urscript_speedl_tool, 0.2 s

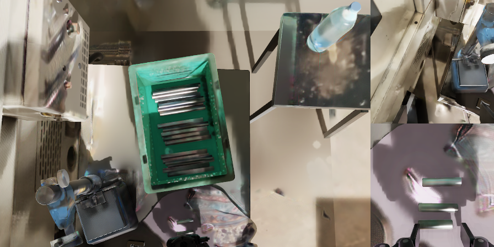R -11 997 -254, -3 98 20, 99 0 16, 54. L -369 593 -355, -16 88 45, 94 0 34, 88. Camera 1020, -2 99 11, 100 2 0

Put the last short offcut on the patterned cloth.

speedl(in_tool([0.009, 0.000, -0.045, 0.01, -0.01, 0.00]), a=5) # right
rq_move(57) # right
speedl(in_tool([0.000, 0.000, 0.000, 0.00, 0.00, 0.00]), a=5) # left
rq_move(0) # left
